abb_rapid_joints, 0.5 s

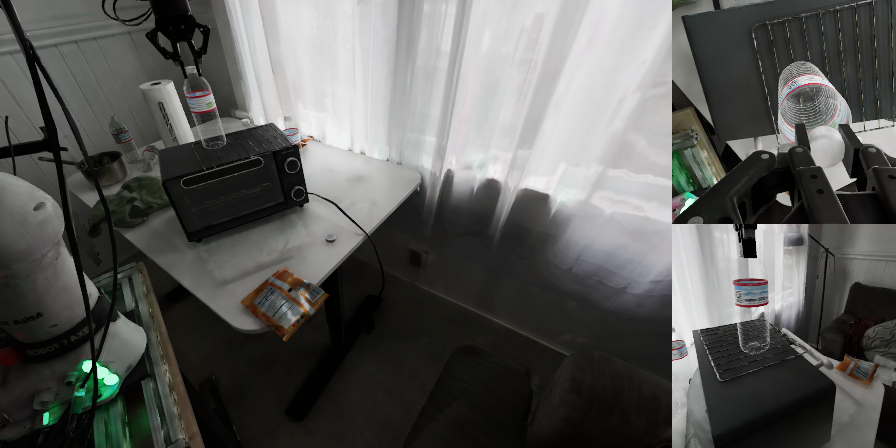R joints 33 -7 10 -112 -1 104 152, 381 351 407, -1 -2 -100, 95 -30 0, 28. Camera 197 -503 565, 42 65 -63, 81 -59 -7
MoveAbsJ [33.2,-7.3,9.9,-112.3,-0.6,104.0,151.7], vmax, fine, tool0;
g_MoveTo 27.6;

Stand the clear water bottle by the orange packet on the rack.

MoveAbsJ [33.3,-6.9,10.0,-113.1,0.0,106.3,152.0], vmax, fine, tool0;
g_MoveTo 0.0;
